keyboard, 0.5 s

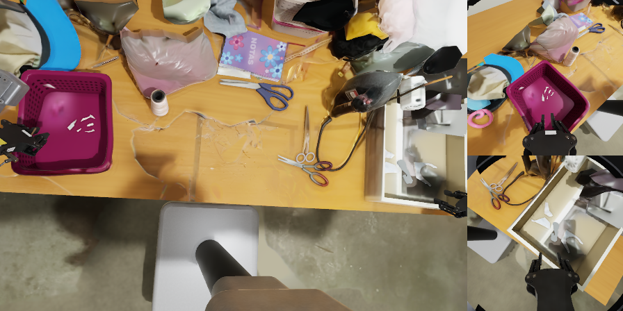R 816 717 -19, -22 91 36, 86 0 51, 39. L -288 714 130, 26 90 35, 80 0 -60, 16. Camera 862, 22 97 13, 98 -22 0

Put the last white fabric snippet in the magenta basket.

R> x1 L> a7 r4 s7 q2 l1
